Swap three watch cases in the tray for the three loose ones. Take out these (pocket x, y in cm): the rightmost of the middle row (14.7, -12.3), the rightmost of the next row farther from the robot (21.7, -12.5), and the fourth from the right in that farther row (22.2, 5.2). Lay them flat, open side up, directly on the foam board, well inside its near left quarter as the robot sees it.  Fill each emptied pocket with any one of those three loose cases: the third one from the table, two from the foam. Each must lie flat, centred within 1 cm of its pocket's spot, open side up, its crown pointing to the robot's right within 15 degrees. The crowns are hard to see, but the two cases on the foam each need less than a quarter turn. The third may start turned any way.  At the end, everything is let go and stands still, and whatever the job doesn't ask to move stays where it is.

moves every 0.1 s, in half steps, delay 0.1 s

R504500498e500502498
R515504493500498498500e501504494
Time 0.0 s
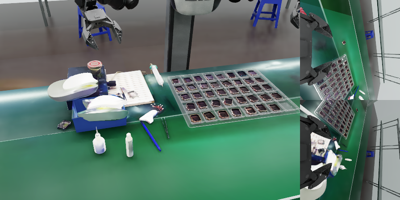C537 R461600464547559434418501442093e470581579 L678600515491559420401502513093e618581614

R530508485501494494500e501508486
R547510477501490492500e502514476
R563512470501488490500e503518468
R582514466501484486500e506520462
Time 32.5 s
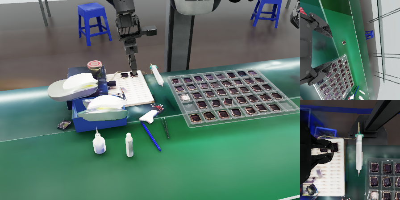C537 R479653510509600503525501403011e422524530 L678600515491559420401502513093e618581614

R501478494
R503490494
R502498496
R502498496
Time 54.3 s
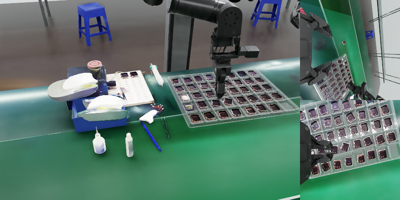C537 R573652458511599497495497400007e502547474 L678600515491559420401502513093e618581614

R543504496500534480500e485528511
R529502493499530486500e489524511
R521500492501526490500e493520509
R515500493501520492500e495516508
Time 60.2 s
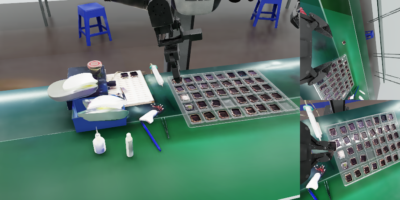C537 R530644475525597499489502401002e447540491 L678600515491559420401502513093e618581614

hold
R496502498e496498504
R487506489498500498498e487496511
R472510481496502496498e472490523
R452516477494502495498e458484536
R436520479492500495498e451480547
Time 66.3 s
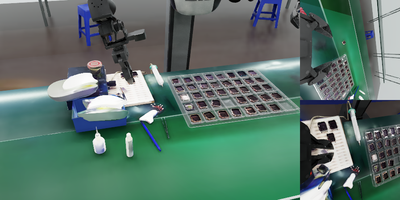C537 R478650481529596495494497400011e422523530 L678600515491559420401502513093e618581614

R483502434498548500500e504510480
R480502444500546500500e506508481
R475502453502546502500e506506481
R474502463506544505500e506506479
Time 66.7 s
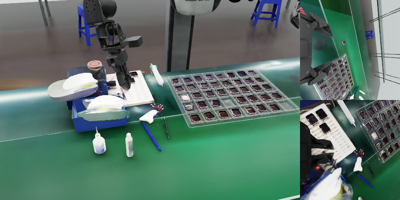C537 R474650469526596486460497409011e423524526 L678600515491559420401502513093e618581614

R477498472506538505500e506504479
R480496478506532505500e506502482
R483496486508528505500e506502484
R487498493506522505500e505502486
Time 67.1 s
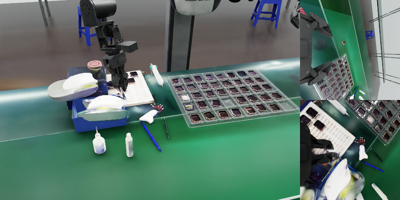C537 R469650465519597484437500422011e424524523 L678600515491559420401502513093e618581614

R491496493504516504500e503502490
R494498497504510502500e503502494
R498500496e500502496
hold
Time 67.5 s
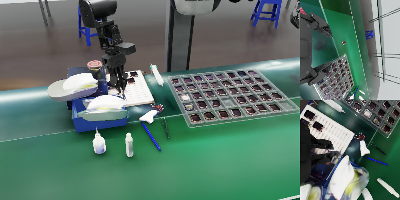C537 R467649464515598486429500429011e424525521 L678600515491559420401502513093e618581614

hold
hold
hold
R500512502500496500500
R500524502500494500500
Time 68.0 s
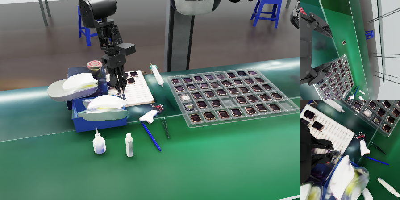C537 R467650464515598485430500429011e425525520 L678600515491559420401502513093e618581614

R499530506500492500500
R499528508
R499526508
R497520506
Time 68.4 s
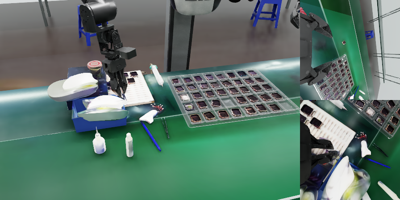C537 R467654464516598485432500426011e425526518 L678600515491559420401502513093e618581614

R497516506
R498508504502500500488
R500504504502500500488
R500502502502500500493
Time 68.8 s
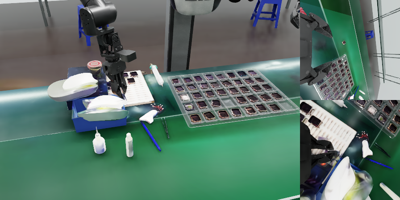C537 R467657464516598486432500426005e426527517 L678600515491559420401502513093e618581614

hold
hold
hold
R499490506
R499478512
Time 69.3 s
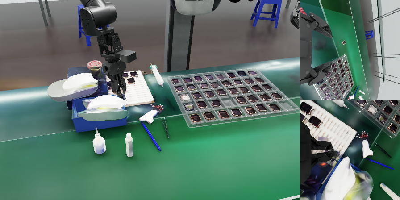C537 R467657464515598486432500426002e426526517 L678600515491559420401502513093e618581614

R499482506
R502482504
R499476508
R499472512
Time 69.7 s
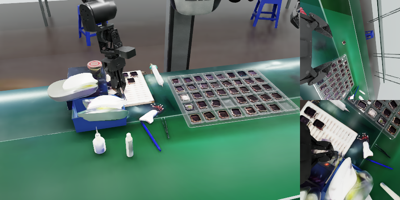C537 R466653467515598487432501426002e425525520 L678600515491559420401502513093e618581614

R499472510
R501482506
R501482506
R499476508
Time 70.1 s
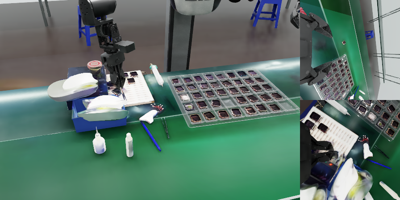C537 R466649469515598487432501426002e423524525 L678600515491559420401502513093e618581614

R497472512
R499472510
R501478508
R502474502
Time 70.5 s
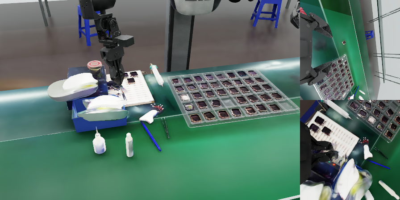C537 R465645472515598487432501426002e422523530 L678600515491559420401502513093e618581614

R502470500
R502468496
R502468496
R502468498
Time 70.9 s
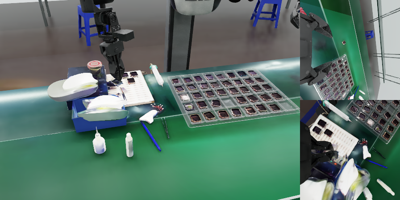C537 R465639473515598487432501426002e421522534 L678600515491559420401502513093e618581614

R502474496
R502474496
R502470498
R502468496
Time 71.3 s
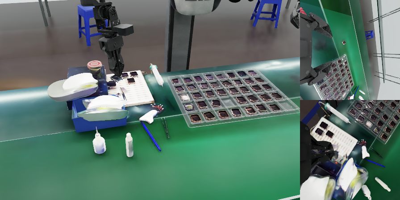C537 R465634473515598487432501426002e421521536 L678600515491559420401502513093e618581614

R502468496
R502468496
R502474496
R503486494
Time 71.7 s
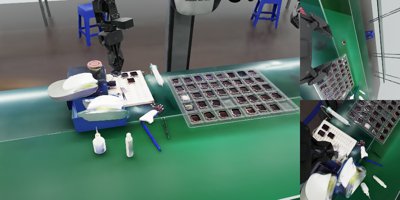C537 R465628473515598487432501426002e421520539 L678600515491559420401502513093e618581614

R502494498
hold
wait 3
R505500494e500500498
R518504484496500498498e502502484
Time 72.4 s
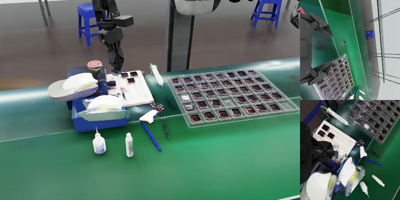C537 R465627472516598487432501426002e421520538 L678600515491559420401502513093e618581614

R535508467494498495498e504502464
R555514455495496493498e508504444
R572516441493496493498e514508425
R591518433491498491498e521512414
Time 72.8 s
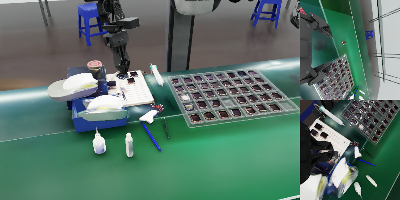C537 R474628465520597483433500425002e422521530 L678600515491559420401502513093e618581614

R610520429491500489498e530516405
R626522426491502487498e541522396
R640524428491506485498e553528391
R649528435493510487498e567534390
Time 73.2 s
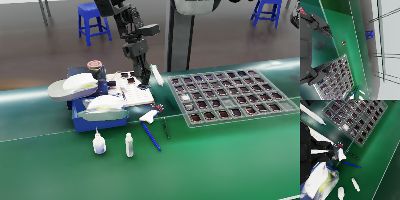C537 R498631449528593475432501427002e429525511 L678600515491559420401502513093e618581614

R657530439495514489498e581540392
R662534452499518490498e595546399
R662534464501522490498e606548410
R657538482503526494498e614550423
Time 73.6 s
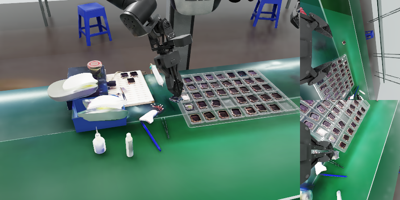C537 R530636437532589468424505436002e446533490 L678600515491559420401502513093e618581614

R649542501506528499498e621552436
R640546522510528501498e626554450
R629544537514528505498e626552465
R615540552515528508498e625548478
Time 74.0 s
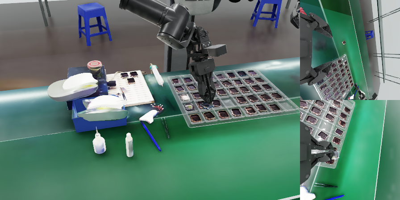C537 R559644437526590466412508453002e470542478 L678600515491559420401502513093e618581614

R604534561515526510498e618542490
R587530569515524512498e609538499
R573526574515520512498e596532508
R559520572515516512498e581526510
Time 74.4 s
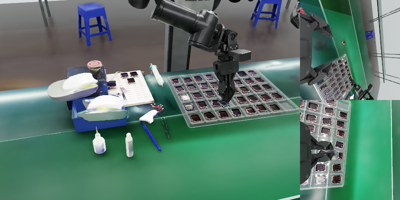C537 R578650449513595472404505471002e492550476 L678600515491559420401502513093e618581614

R544514561513514511498e567520513
R531508547509510509498e549514511
R517506528506506505498e527508507
R505504513e510504503
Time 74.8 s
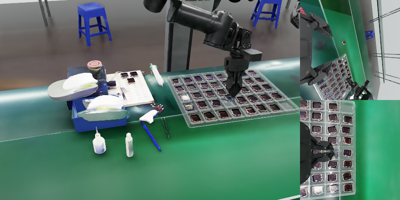C537 R587652461505598479402501480002e504553477 L678600515491559420401502513093e618581614

R498504502
R498504502
R498504502
R498504502
R498502502
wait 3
R500512502
R502524502
